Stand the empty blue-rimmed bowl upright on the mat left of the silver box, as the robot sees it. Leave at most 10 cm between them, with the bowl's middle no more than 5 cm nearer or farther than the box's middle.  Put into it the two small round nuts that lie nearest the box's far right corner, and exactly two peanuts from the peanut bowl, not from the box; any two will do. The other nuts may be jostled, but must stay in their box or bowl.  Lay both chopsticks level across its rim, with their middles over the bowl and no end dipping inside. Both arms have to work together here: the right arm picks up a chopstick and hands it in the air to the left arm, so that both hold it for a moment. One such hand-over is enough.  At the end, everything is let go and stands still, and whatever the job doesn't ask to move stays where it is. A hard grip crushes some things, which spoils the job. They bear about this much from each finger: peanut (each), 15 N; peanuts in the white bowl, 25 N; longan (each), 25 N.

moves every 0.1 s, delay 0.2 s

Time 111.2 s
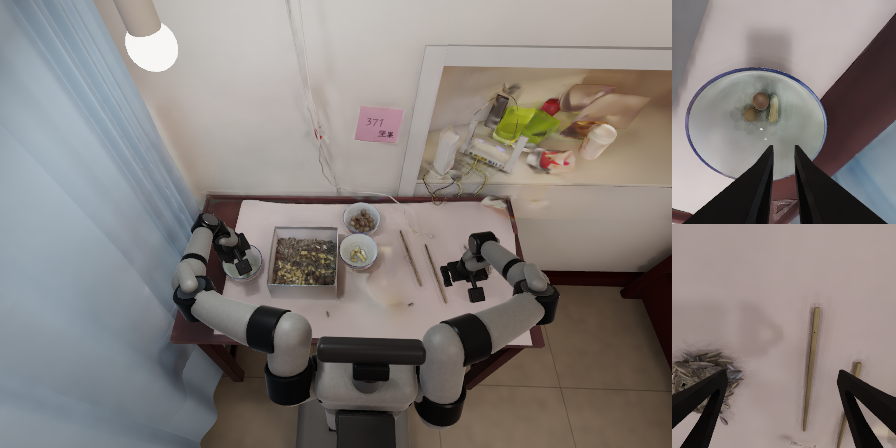C557 R599809391501600500402501482089e605706332 L413800410492600500415493448017e420711338

L498488500
L502500500
L503502499
L503502499
L503502499
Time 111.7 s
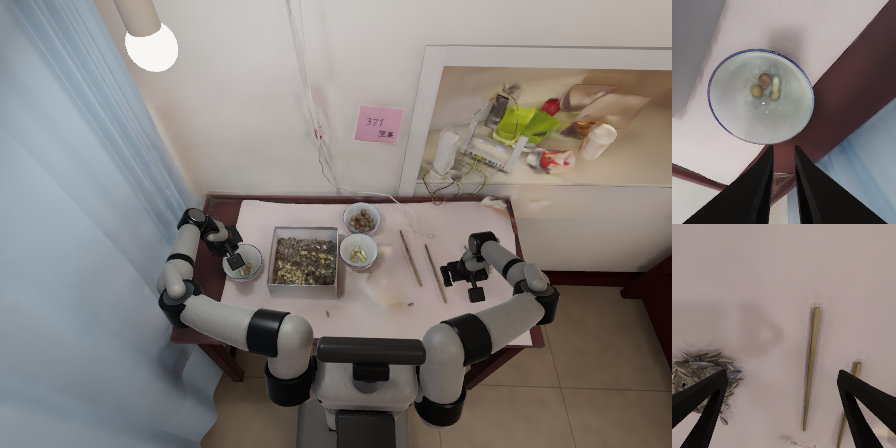C557 R599809391501600500402501482089e605706332 L411789410495600506416500446017e417704332

L503502499
L502502499
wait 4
L503500503e500500500
L509502509502499500500e502502503
L518504518504497500500e504504506
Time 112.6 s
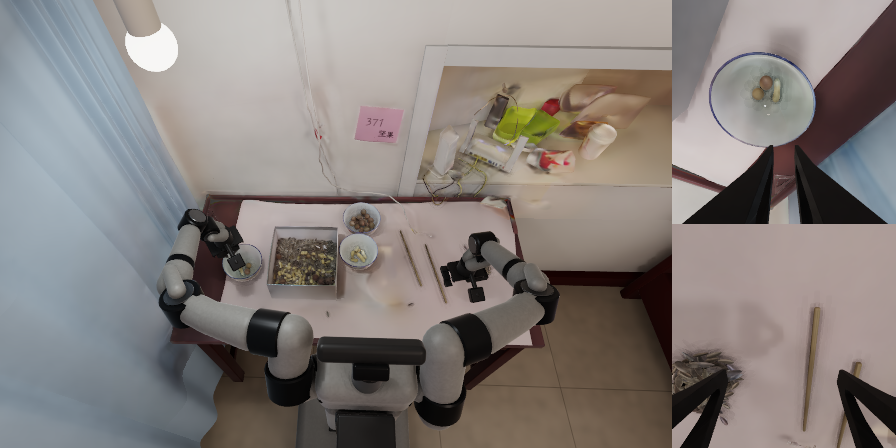C557 R599809391501600500402501482089e605706332 L412790410496600506416500446017e418705333

L526504527505495500500e506506511
L535504533505494499500e509509515
L543505537505493498500e512511518
L551505537504492498500e514512520
L557505536503490497500e517512521
